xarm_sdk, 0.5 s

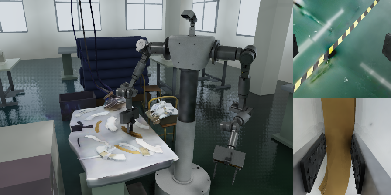R 339 -341 31, 0 0 -100, 98 -20 0, 26. L 538 420 26, 71 -1 -70, 0 -100 1, 94. Base. Head -50 50. Camera 1618 550 877, -81 -47 -34, -50 87 0
right.set_servo_cartesian([339.4, -340.8, 31.2, -179.9, 0.0, 78.3])
right.set_gripper_position(233)
left.set_servo_cartesian([537.9, 419.5, 25.5, 179.5, -45.2, 0.2])
left.set_gripper_position(849)
base.move(0.0, 0.0, 0.0)
head.move(-49.9, 49.9)

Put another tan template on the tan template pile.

right.set_servo_cartesian([339.9, -340.2, 24.6, -179.9, 0.0, 78.3])
right.set_gripper_position(0)
left.set_servo_cartesian([537.9, 419.5, 25.4, 179.5, -45.1, 0.1])
